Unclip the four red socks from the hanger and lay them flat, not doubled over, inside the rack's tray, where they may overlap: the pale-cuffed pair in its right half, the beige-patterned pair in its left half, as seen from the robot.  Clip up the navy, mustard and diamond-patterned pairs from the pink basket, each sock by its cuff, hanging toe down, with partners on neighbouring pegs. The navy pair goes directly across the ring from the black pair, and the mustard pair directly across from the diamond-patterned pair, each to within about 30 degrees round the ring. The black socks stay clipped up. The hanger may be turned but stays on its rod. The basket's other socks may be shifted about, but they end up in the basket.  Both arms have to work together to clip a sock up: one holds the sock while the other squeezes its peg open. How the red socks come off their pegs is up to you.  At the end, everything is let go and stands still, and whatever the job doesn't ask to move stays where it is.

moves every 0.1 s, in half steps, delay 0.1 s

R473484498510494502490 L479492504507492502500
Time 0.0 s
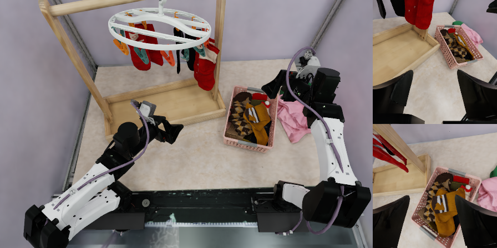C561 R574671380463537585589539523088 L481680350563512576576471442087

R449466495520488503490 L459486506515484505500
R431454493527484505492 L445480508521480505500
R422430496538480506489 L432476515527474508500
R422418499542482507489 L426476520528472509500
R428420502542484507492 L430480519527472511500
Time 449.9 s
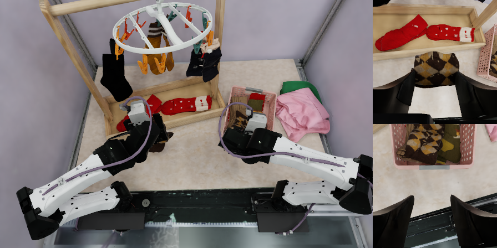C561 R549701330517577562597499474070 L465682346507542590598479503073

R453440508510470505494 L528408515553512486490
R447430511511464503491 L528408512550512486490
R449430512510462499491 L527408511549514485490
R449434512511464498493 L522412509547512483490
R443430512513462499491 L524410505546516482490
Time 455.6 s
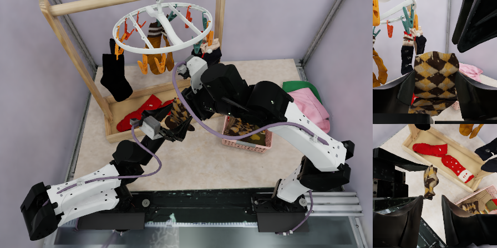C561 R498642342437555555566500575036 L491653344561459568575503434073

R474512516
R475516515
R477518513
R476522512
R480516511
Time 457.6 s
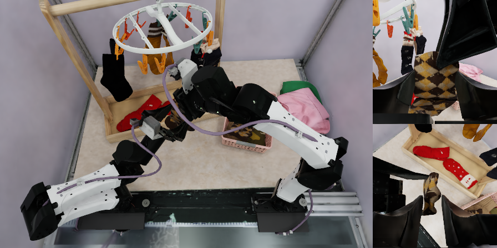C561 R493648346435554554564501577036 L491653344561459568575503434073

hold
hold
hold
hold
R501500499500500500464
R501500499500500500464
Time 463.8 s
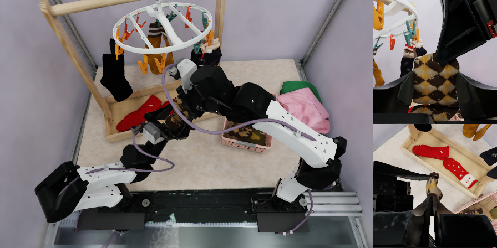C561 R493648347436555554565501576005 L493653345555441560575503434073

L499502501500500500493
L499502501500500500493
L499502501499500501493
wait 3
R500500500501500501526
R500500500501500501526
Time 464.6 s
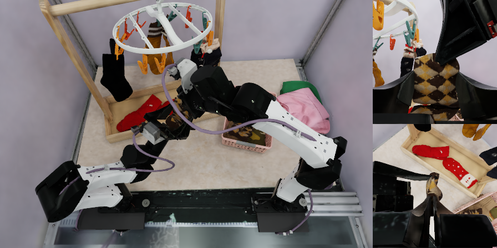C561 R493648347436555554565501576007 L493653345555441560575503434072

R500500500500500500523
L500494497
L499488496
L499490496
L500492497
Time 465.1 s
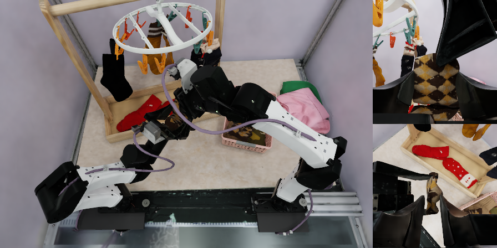C561 R493648347436555554565501576030 L493654346555443561575503434072

R515488489 L503492497
R528478477 L503494497
R538468467 L473488503504498499490
R548460461 L444484511
R548458466 L435484512504496502490
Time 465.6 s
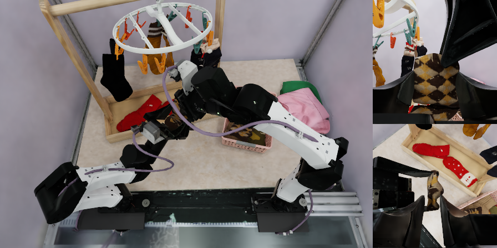C561 R495647344436555553564500577030 L490652347554441561577503436072

R537466479 L427492510
R526480487 L439506511498504510490
R516490493 L454522515494506514490
R506486503507504510505 L451522518494506514490
R498476513515504519505 L451522515494508514490
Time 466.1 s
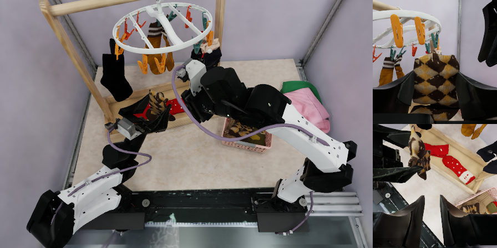C561 R498643342436554554564500577031 L472646350548437561581506442072

R497474517518504525500 L456522514493508512490
R488460525524504532505 L479522506493510510490
R479450533530504541505 L507522499493514507490
R475446543535504544508 L518522499491514505490
R473442547538506547505 L513522502491508503490
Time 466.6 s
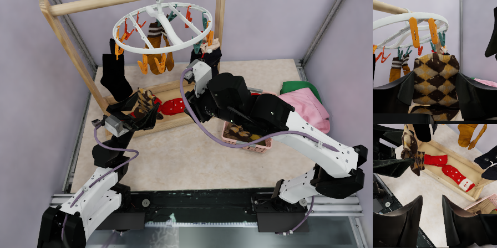C561 R496643344430539560565501576040 L465646351552439560580509440072

R473434550539506551508 L508520506491504503490
R473428550541506552506 L504518507493502501490
R476426550542506554500 L503518509493500501490
R477422546542506554500 L503514506
R479420545544504552500 L501506504
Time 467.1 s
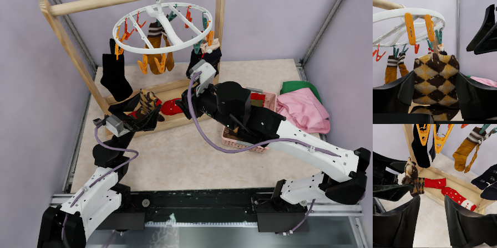C561 R491639351426512566567503574048 L466648351553441560578508438072

R482418542544504552500
R483420538542504551500
R483434532537502545500
R482452528531502536500
R491466520523500525500
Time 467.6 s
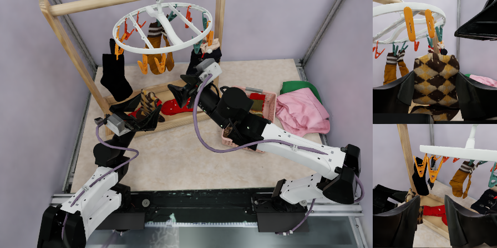C561 R487630358431476568569507572048 L466649352554442561578507438072

R492470515522500521500 L497498500
R495474513519498518500 L497498500
R491480514519498518500 L497496500
R488492517518498513500 L497498500
R487494518518500513500 L497498500
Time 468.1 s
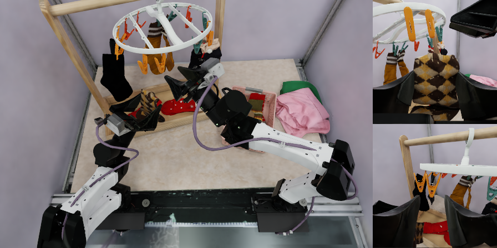C561 R486624361436460566569509572048 L466649352554442561578507438072

R490498512512498507500
R494498508510498505500
R496502504507498499500
R497506503506498497500
R494512505504498496500
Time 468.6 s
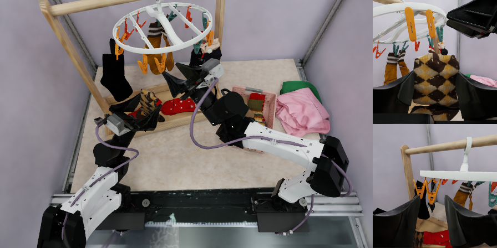C561 R485623362439454564568510572048 L466649352553442562579507439072

R494514505503498494500
R493516504502498493500
R493514504500498494500
R494510503
R496508501
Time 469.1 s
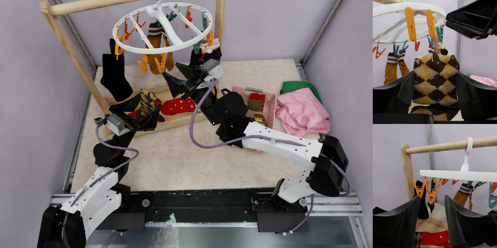C561 R485623362438453563568507573048 L466649352553442562579507439072

R499504501
hold
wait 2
R484500507496512504508
R471498513493522507508
R473496515491522508506
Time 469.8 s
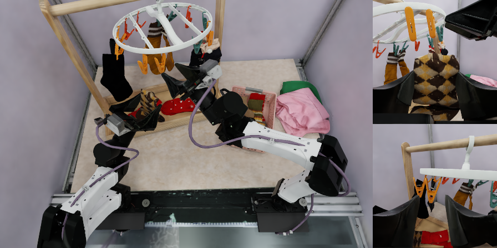C561 R483625363438455564569507572052 L466649352553442562579507439072

R480476516495518510500
R502456520501514513500
R509442524504510516500
R508452517504506513500
R502462514503504509500
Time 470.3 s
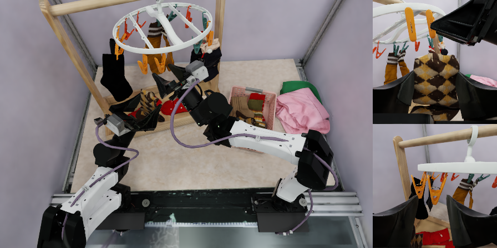C561 R477627366442457569573509567055 L466649352553442561579507439072

R502466514503504509500
R500460514503504509500
R499464517503502509500
R498466518501502507500
R501470513500502506500
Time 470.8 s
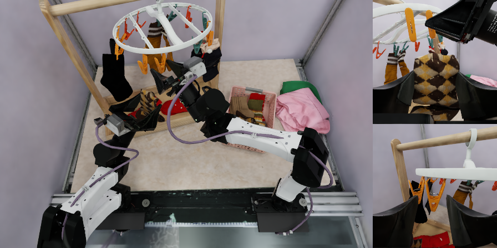C561 R476626369443456570574510566055 L466649352553442561579507439072

R501472507500502506500
R503474500500500506500
R504474499501500507500
R504474499501500507500
R504474499501500507500
R503476500500500506500
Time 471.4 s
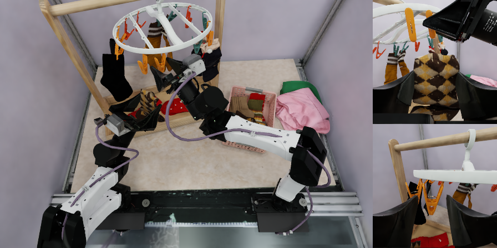C561 R476625370444456570575510566055 L466649352553442561579507439072

R501482499
R500494500
hold
R500506503
R500504500
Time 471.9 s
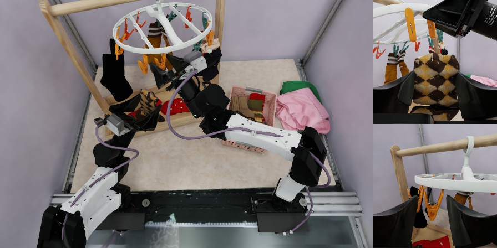C561 R476622370445454570574511566055 L466649352553442561579507439072

hold
hold
hold
R505500506490502512490
R510498510479504525490
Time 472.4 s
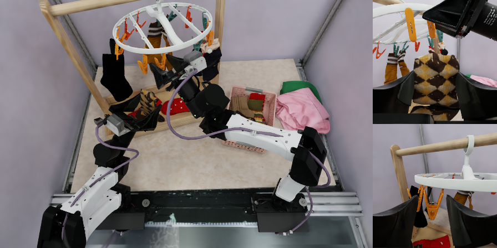C561 R476622370445455570574512566053 L466649352553442561579507439072

R511498512469504534479
R512498510465504541485
R507496504472504532460
R506498500482502522467
R500498497491500511476
